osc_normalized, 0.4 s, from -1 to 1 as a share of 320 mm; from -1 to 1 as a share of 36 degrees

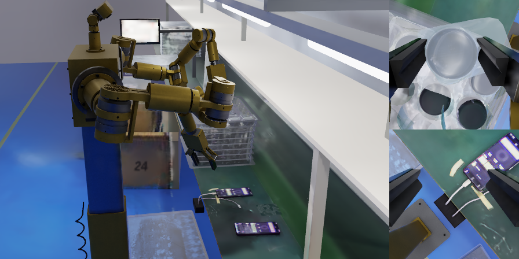R 377 -6 141, 32 39 -86, 77 -64 0, 72. L 517 338 277, 13 -32 -94, -92 -39 1, 56. Camera 83 -1766 958, 13 93 -34, 99 -14 0

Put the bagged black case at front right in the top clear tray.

[0.000, 0.000, 0.000, 0.000, 0.000, 0.000, -0.60, -0.005, 0.396, -0.023, 0.018, -0.025, 0.146, 0.15]
